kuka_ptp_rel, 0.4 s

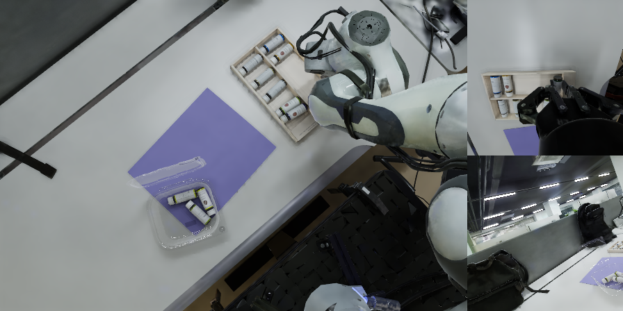R joints -63 36 20 -120 -32 153 -108, 428 -392 67, 0 -7 -100, -100 3 0, 22. Camera 361 1 1001, 9 -8 -99, -66 -75 0

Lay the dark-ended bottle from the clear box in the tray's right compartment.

PTP_REL {A1 6.20, A2 1.19, A3 -6.13, A4 -0.85, A5 -7.96, A6 4.92, A7 9.07}
GRIP(0.0)
